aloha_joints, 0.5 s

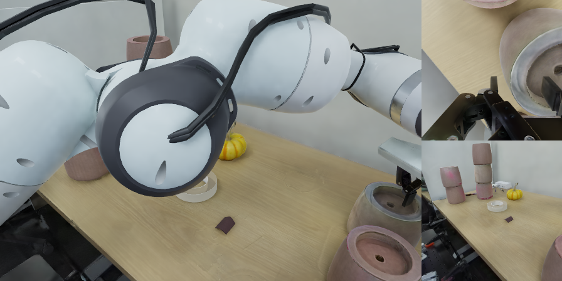R joints -30 53 -12 -55 12 114 -10, 652 -479 139, 9 -6 -99, 53 85 0, 54. Camera 76 -368 556, 69 50 -52, 59 -81 0
[-0.522, 0.925, -0.209, -0.955, 0.204, 1.986, -0.169, 0.62]

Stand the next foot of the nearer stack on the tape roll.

[-0.470, 0.750, -0.221, -1.135, 0.181, 1.967, -0.174, 0.61]
